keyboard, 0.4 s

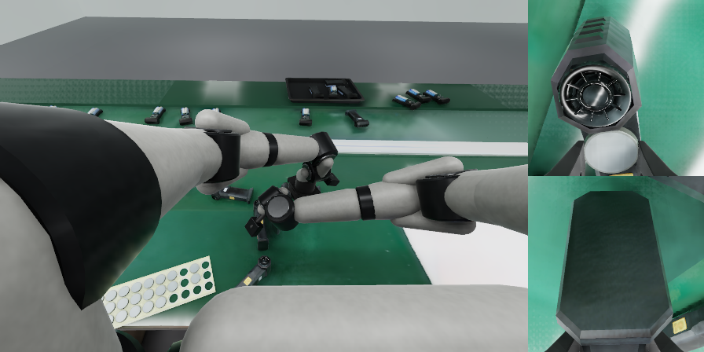R 76 574 376, 35 91 23, -54 0 84, 28. L 124 556 407, 0 100 0, 37 0 -93, 25. Base. Camera 649, 1 72 69, 100 -1 0

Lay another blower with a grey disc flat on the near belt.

R> d1 f1 s1 x28 L> d2 r1 s1 x3
